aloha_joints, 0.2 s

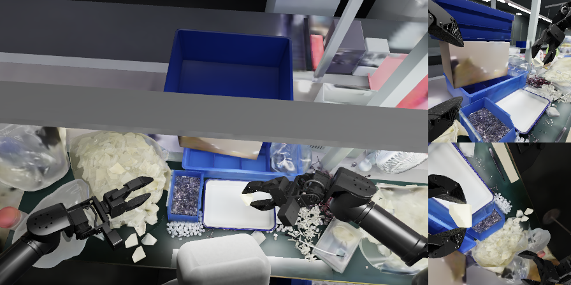R joints -78 -73 87 -120 -8 -18 48, 361 -93 266, 3 69 -72, 56 59 58, 46. L joints 85 74 59 -124 -27 -25 7, 375 225 279, 58 -74 -32, -25 22 -94, 92. Camera 72 14 1265, 44 2 -90, 7 -100 1
[1.491, 1.298, 1.037, -2.163, -0.466, -0.444, 0.115, 1.00, -1.357, -1.271, 1.527, -2.090, -0.146, -0.319, 0.840, 0.50]

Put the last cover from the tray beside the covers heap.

[1.491, 1.298, 1.037, -2.163, -0.466, -0.444, 0.115, 1.00, -1.402, -1.502, 1.569, -2.089, -0.155, -0.278, 0.913, 0.37]
